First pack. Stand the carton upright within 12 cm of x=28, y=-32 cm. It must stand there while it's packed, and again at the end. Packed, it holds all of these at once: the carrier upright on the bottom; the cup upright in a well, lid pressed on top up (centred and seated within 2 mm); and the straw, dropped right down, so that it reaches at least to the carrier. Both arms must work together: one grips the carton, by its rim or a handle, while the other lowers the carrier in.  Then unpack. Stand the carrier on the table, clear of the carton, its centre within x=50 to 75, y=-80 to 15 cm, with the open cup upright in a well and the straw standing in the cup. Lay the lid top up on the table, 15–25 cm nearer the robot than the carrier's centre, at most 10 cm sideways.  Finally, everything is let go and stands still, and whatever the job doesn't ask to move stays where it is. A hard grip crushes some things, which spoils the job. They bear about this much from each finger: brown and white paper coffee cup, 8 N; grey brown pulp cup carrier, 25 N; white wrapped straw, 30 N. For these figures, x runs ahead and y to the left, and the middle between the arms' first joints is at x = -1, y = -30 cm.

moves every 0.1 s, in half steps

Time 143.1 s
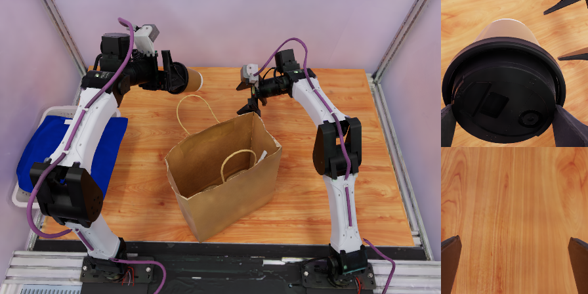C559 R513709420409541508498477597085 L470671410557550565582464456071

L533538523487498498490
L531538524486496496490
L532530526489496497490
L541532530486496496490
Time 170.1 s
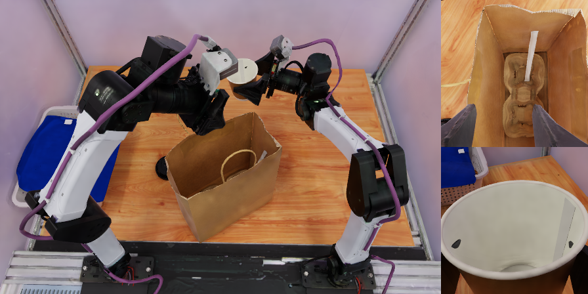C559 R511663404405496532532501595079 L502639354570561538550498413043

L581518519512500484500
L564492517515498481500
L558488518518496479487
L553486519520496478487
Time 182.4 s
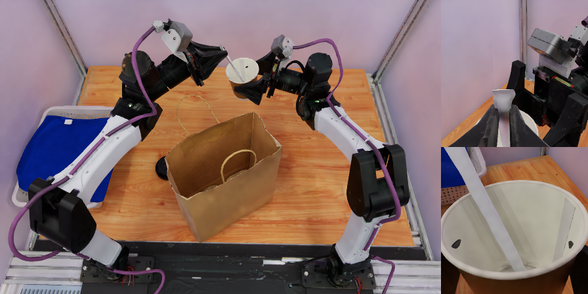C559 R512663404406496533533501595079 L505627393583476551553505415008

L501490493
L500490496
L501492497
L500494500
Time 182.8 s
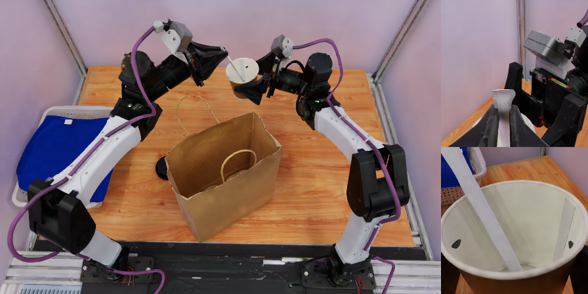C559 R512663404406496533533501595079 L505626392583476550553505415008

L500494500
L500494500
L500494500
L500496500
L500496500
L500496500
L500496500
L500496500
L500496500
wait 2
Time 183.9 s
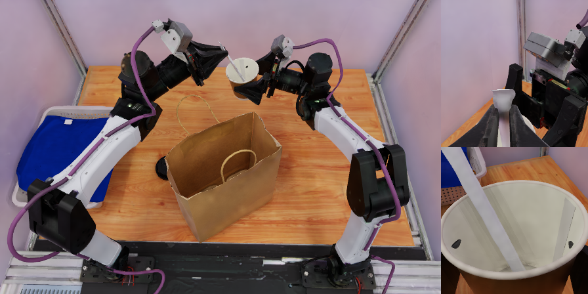C559 R512663404406495533533501595079 L505626392583476550553506415008

hold
hold
hold
L499500503499500498528
L499500503499500498528
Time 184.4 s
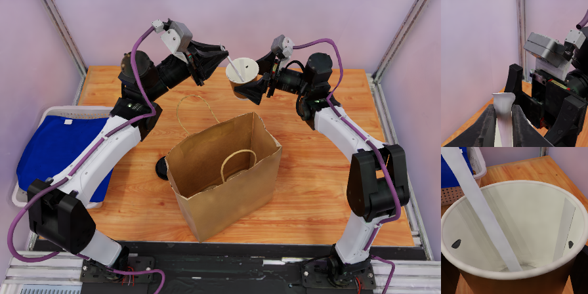C559 R512663404406495533533501595079 L505626392583475550553506415023

L501500502499500498523
L499502503
hold
L501504502
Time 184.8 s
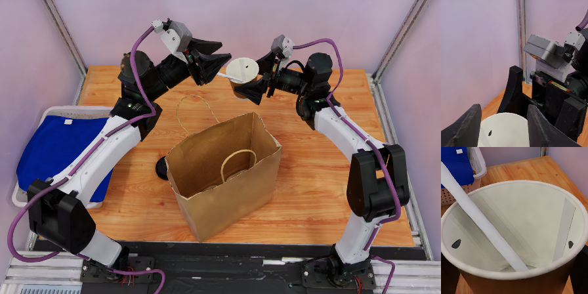C559 R512663404406495533533501595079 L505625392583475550553506415035

L501504502
L501504502
L501506502
L483488489
L464468476
L449454464496500505500
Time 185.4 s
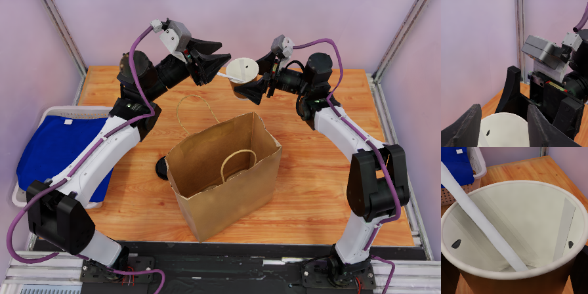C559 R512663404406495533533501595079 L504624391583475549552506415035

L437440455492500511500
L447454458486500524500
L468488467474500537500
R502518517 L484532475464500547500
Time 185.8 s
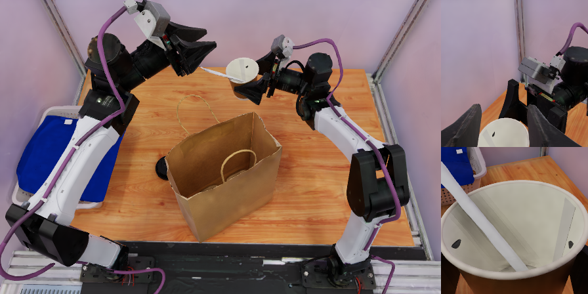C559 R512663404406495533533501595079 L496609383584479549552509415035

R506536531498504501500 L489568481455500554500
R510554547496506502500 L490594469449500560500
R511576562495508503500 L489606451447500561500
R514586568490508503500 L486608428449500560500
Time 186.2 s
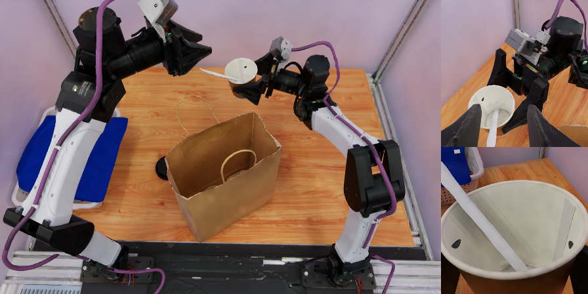C559 R511667407405494532532500595079 L495610377586504550550507414035

R518580566492508502500 L480602413453500555500
R521558559495510503500 L475594420461498549500
R522544556497510504500 L471594422462498548500
R520540557500510504500 L473592421464496547500
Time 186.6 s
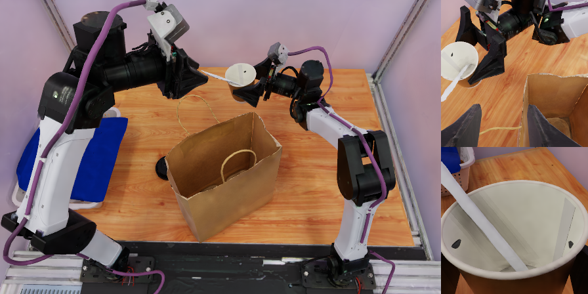C559 R512675412406494533533503594079 L493617364584527547548503412035

R518544558499510503500 L474582419468498545500
R521556564497510504500 L478588418467498548500
R523562567495512503500 L478596423466496550500
R524554560495512503500 L483592443470496546500
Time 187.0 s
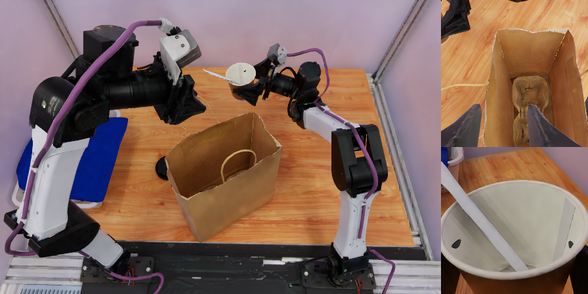C559 R512681418406493534534504594079 L493624350579545541546501411035

R524556560495512503500 L488606457470494549500
R525556562496512505500 L492610468471492550500
R523548558497512504500 L496594475475494541500
R524556560495512503500 L501600486475494541500
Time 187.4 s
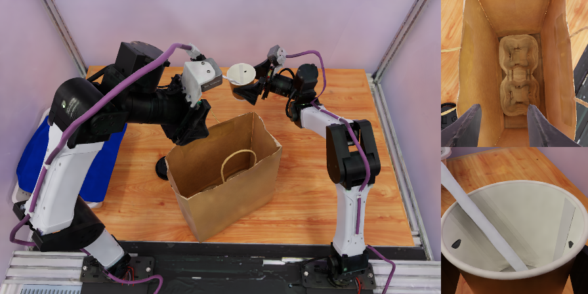C559 R513687423407492536536505593079 L494635344570563535545500411035

R524556557495512503500 L502606495475492541500
R524550557497512504500 L507610496475494541500
R525558559496512505500 L511618496475496538500
R525562559493512504500 L508618498477496538500
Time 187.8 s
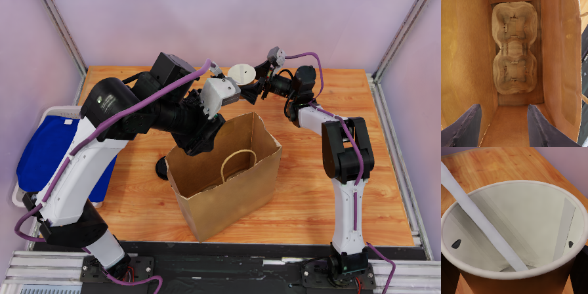C559 R514692428408491537537506593079 L495649343557577528546498411035

R525560559495512503500 L504608498481496531500
R527562558495514503500 L502596499487496523500
R528562560495514503500 L501594502492498518500
R528558555495514503500 L497582499494498515500
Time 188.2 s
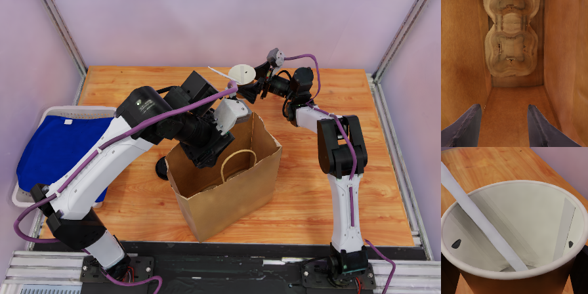C559 R514698433409491539539507592079 L496666342545587521548496412035

R525548546495512503500 L497576499496498514500
R524538532495510503500 L499578498496498514500
R522526527496510502500 L498576496495498516500
R522522524496510502500 L497584495493500520500
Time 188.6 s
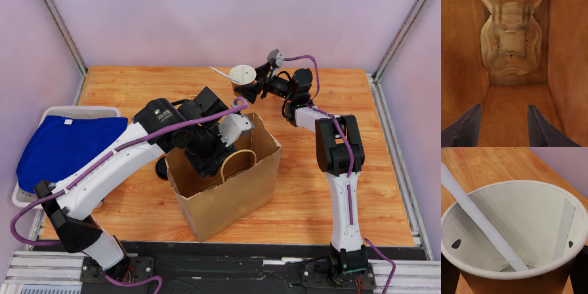C559 R515700435409490541540508591079 L496677342540590518548496412035

R521524525496508502500 L497588495491500521500
R522524524496508500500 L494588494489500522500
R519524522496508500500 L494598494486498528500
R514522513496506500500 L494604494485498531500
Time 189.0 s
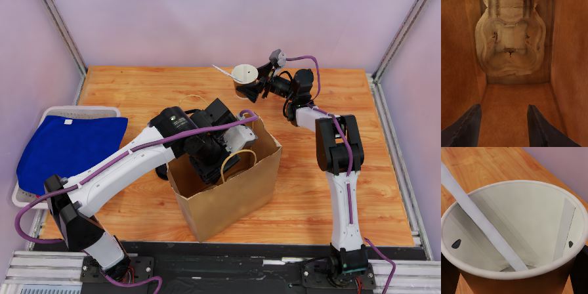C559 R518702438410490543543509590079 L497687341533593514548497412035

R506512506 L493600492485498531500
R498504501 L489604488483500532500
R495500498 L488600486483500532500
R495498498 L487594484485500531500
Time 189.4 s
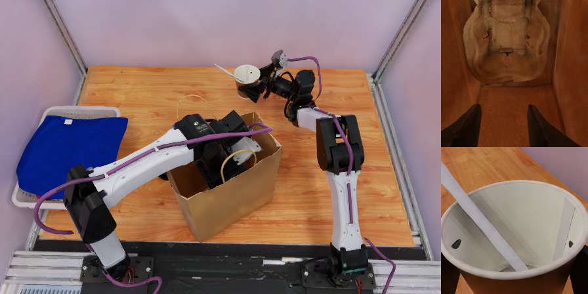C559 R519703439411491545544510589079 L498700340522597507548496413035

R496498497 L485590485488500527500
R496498497 L483578486491500521500
R495502496 L480564488493498515500
R495502496 L481554490496498514500
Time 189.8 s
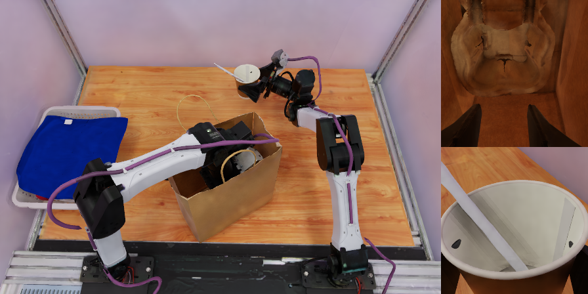C559 R519703439411490545544510589079 L498710339516599504549496413035

R495502496 L483550489495500512500
R495502496 L481548490494500515500
R496500497 L480544488494500515500
R496502497 L480542488494500515500
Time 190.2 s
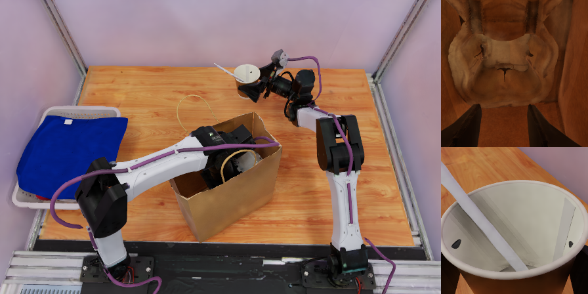C559 R519703439411490545544510589079 L499713340516599505549496413035

R496502497 L476542486494500515500
R496502497 L476542486493500513500
R496502497 L476536486493500513500
R496502497 L476530486493500513500
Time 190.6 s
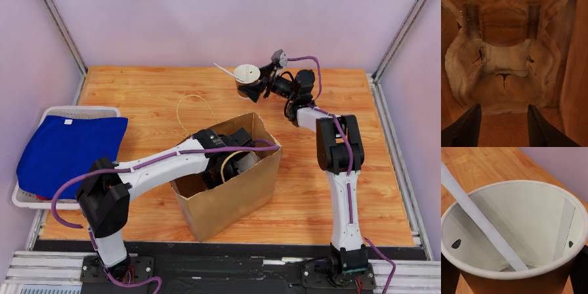C559 R519703439411490545544510589079 L499716340516599505549496413035

R496502497 L477526487494500515500
L474524487493500515500
L473524485493500515500
L474520487493500513500
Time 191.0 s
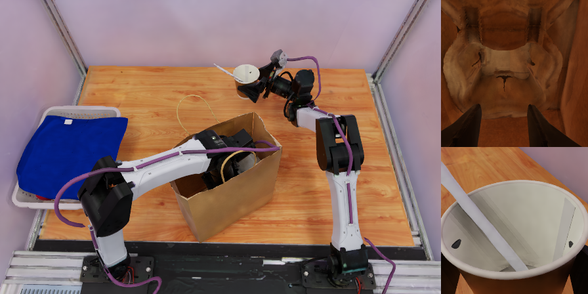C559 R518703439411490545544510589079 L498718339514599504549496413035

L477512487494500510500
L484504491497500506500
L491500496
L495500498
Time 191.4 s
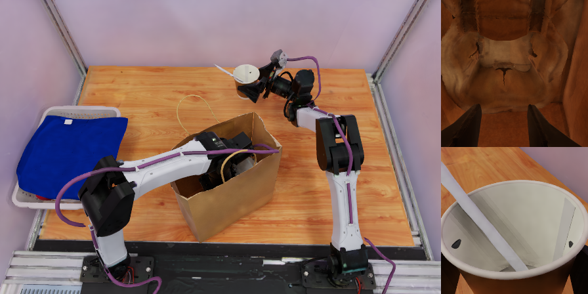C559 R518703439411490545544510589079 L496719338510599502549497413035

hold
hold
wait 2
L504524503
L506548503
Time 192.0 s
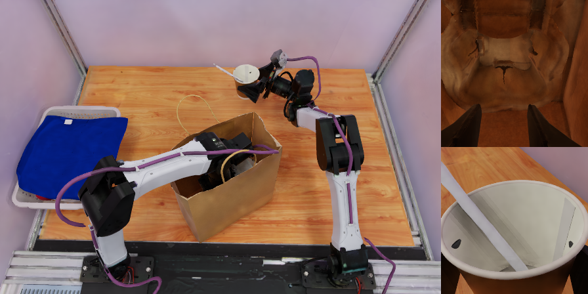C559 R518703439411490545544510589079 L495720337509600501549497413035

L509562504
L515562510
L521554514503500494500
L522548515505500493500
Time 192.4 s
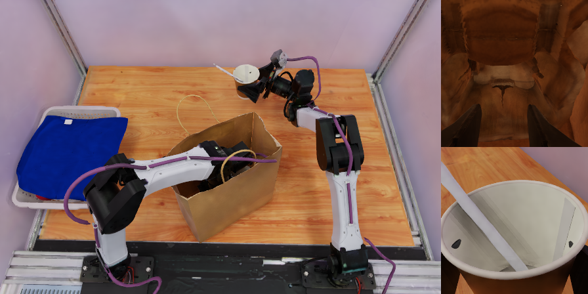C559 R518703439411490545544510589079 L494729337507600499549496413035

L521532514505500493500
L518518513505502493500
L517506511505500493500
L515502510503500494500
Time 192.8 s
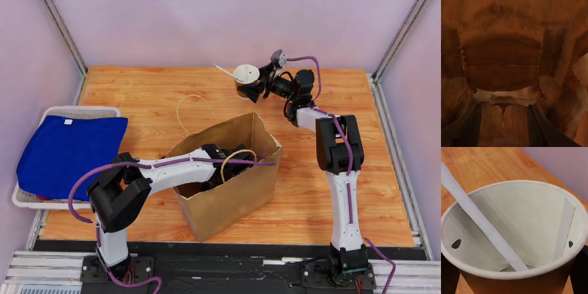C559 R518703439411490545544510589079 L495732337508600500549496413035

L511502508
L510502506
L508502507503500496533
L505502504502502499533
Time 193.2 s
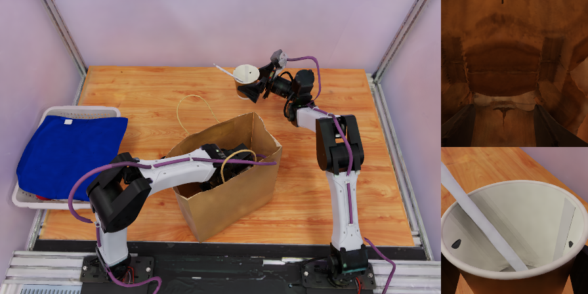C559 R518703439411490545544510589079 L496732338509600501549497413053

L504502503502500499524
L501502502500500500505
L501502502500500500505
L500502500500502500505
L500502500500500500505
L500502500500500500505
L493492495500500500505
L484482491500500500505
L483438489500500500505
L480394488500500500505
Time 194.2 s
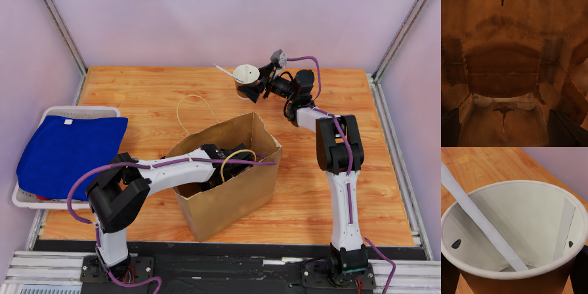C559 R518703439411490545544510589079 L495731338509600501549497413063

L480350497504500491505
L488316511512500480505
L485356506511502483505
L478360505513500477505
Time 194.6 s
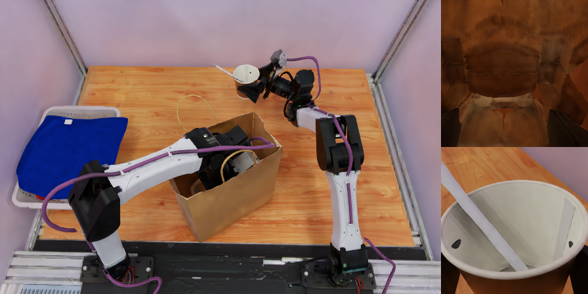C559 R518703439411490545544510589079 L496710340518598507549498413063

L473364501515500473505
L477342504519500464505
L487314505524502453505
L491354500518504463505
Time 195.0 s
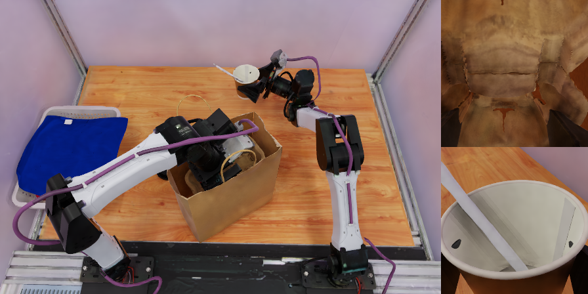C559 R518703439411490545544510589079 L494691342532593518550499413063

L493364495515504465505
L493370492514504467505
L494346494515504465505
L493320492519504460505
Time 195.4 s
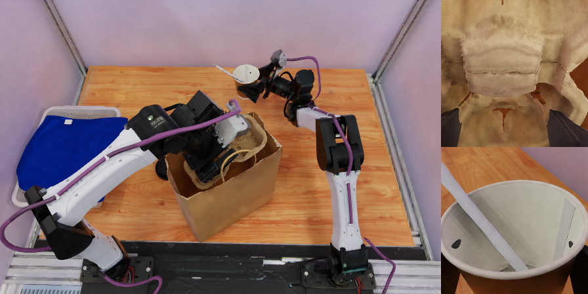C559 R518703439411490545544510589079 L496672343546585525549499413063

L489312488518504463505
L484322484514504467505
L457348492516506475505
L433374502521506480505
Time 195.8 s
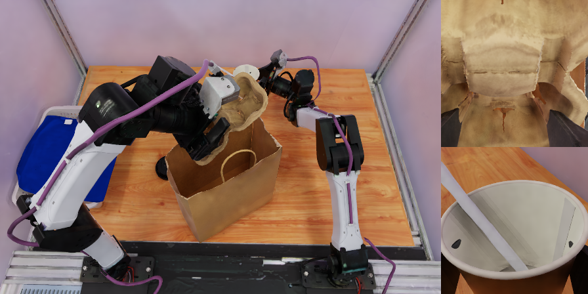C559 R518703439411490545544510589079 L495644345561570536550501413063

L397396508527508483505
L384396509537510480505
L392414511538510482505
L406426508537512484505
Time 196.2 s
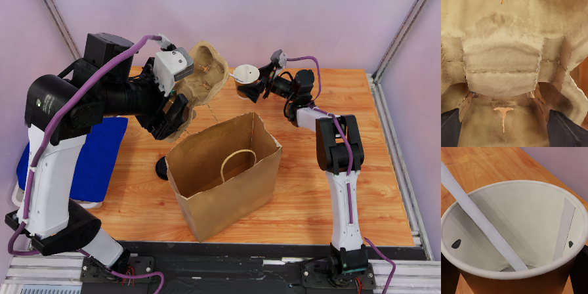C559 R518703439411490545544510589079 L477632353563561548554510417063

L423434506537512484505
L454452500527514487505
L461472512523510492505
L463484525522506495505
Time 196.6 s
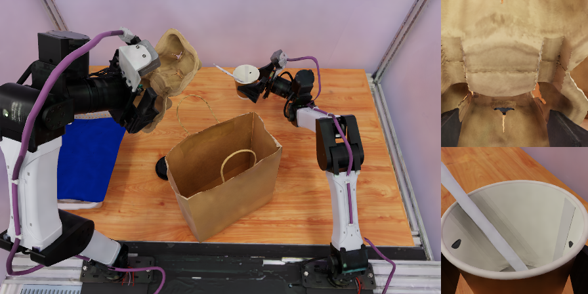C559 R518703439411491545544510589079 L466629356564555554556515419063

L450494541522498495505
L463486532524498494505
L470486532525498496505
L473490538526496497505
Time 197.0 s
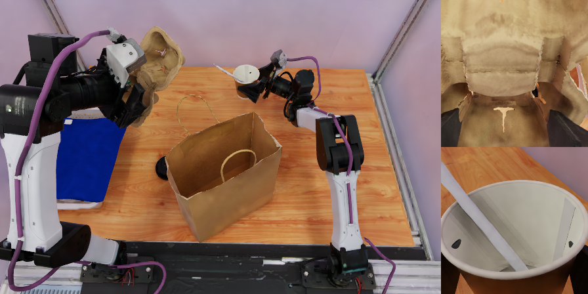C559 R518703439411491545544510589079 L458634363559554559561518423063

L461502549523488501505
L468498542521490500505
L470500546520490503505
L465506549521486505505
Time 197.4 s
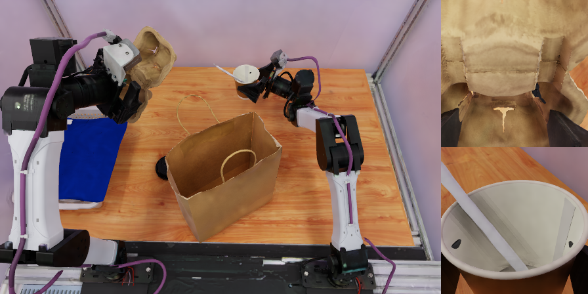C559 R518703439411491545544510589079 L453640370554554564566519427063

L457518555518480508505
L463508545517482507505
L465506549516480509505
L467512552515480507505
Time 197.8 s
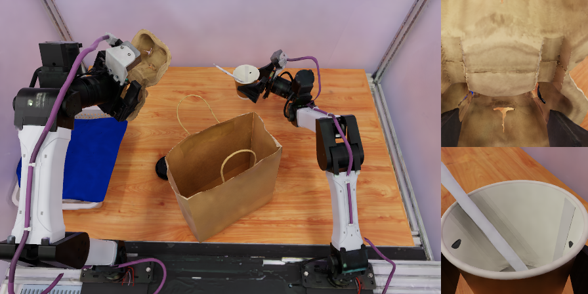C559 R518703439411491545544510589079 L448647378546557568571523433063

L464530559510476510505
L470520549508480507505
L476520552508480507505
L485528556506482506505
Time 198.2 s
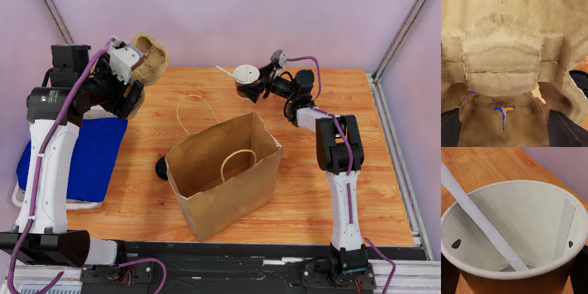C559 R518703439411491545544510589079 L444655384537560571575526439063

L487546560499480507505
L493536549500484504505
L502536549498486505505
L507536546497486504505
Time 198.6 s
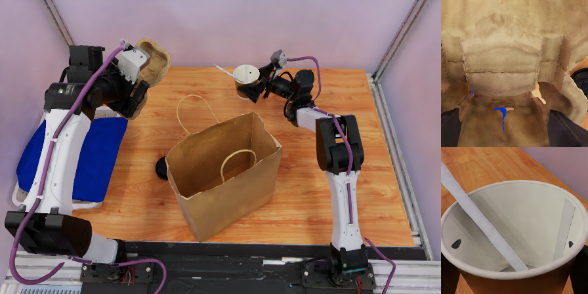C559 R518703439411491545544510589079 L443666391529566569578526442063

L514546551494486506505
L511540542495488503505
L515544540493490504505
L520544537490490503505
